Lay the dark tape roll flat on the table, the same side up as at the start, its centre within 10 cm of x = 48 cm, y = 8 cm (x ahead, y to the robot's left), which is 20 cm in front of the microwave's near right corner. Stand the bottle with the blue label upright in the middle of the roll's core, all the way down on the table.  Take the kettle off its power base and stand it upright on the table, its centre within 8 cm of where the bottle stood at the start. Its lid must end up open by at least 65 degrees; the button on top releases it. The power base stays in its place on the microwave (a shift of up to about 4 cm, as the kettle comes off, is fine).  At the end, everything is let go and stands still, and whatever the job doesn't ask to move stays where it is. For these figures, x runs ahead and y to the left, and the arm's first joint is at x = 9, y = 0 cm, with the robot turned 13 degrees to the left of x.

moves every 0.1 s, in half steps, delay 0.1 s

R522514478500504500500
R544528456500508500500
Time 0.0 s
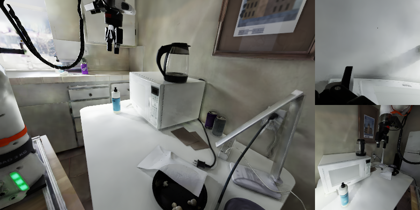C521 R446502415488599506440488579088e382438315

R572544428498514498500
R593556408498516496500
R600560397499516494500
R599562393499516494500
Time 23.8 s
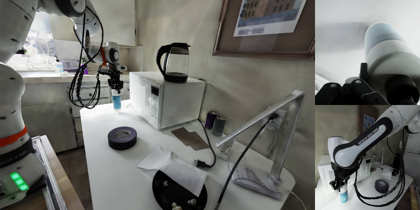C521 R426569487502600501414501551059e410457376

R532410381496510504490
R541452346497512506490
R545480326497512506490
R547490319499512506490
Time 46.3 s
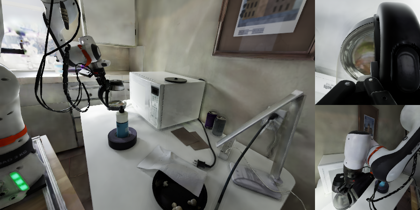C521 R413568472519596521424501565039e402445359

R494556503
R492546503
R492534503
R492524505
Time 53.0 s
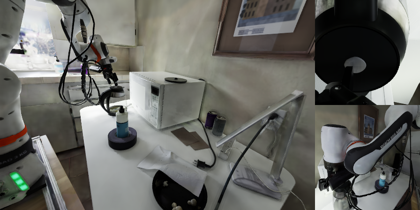C521 R419561495521595523423501564088e408453371

R497518510506502497500
R497514510506502497500
R497510510508502497500
R497506510508502499500
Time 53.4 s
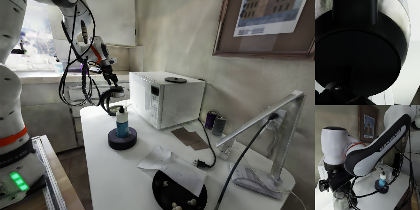C521 R419563495521595524423501564088e408453372

R497506510506502499500
R494482504
R492456503
R488426497
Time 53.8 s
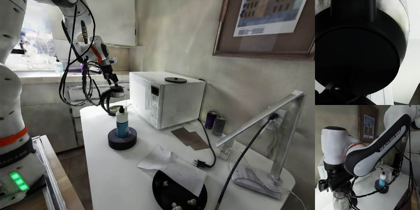C521 R419561497522594525423501564088e407452371

R485402487
R478388472
R472384458
R465390447
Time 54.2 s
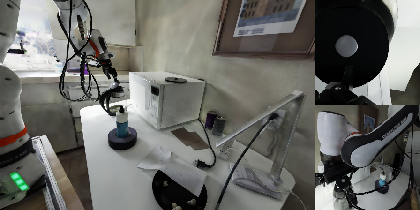C521 R417548497522594527424499565088e404449366

R463398437
R462412431
R462422429
R475448440
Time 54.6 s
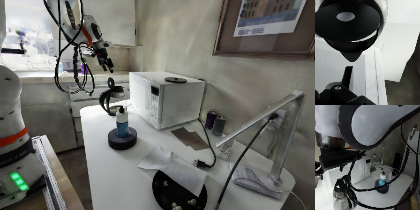C521 R412533492522594527424499565088e400444359

R484472453
R493492464
R496502472
R496504476
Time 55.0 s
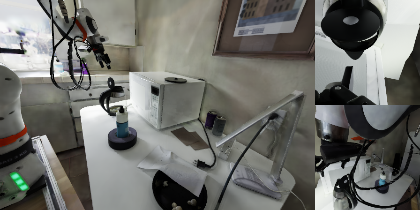C521 R410530489522594527424499565088e398442354

R498500480
R498496482
R501494486
R501494490
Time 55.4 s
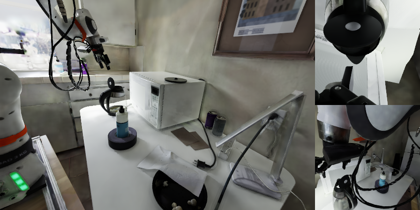C521 R410530487522594526424500565088e397442353

R502496496
hold
hold
R500504504
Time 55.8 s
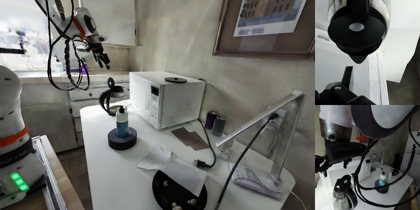C521 R410530486522594526424500565088e397441352

R500504504
R498502504
R498502504
R498502504
R498502504
R498502504
R498502504
R498502504
R498502504
R498500504
R498500504
R498498504
R498498504
R500498504
R500498504
hold
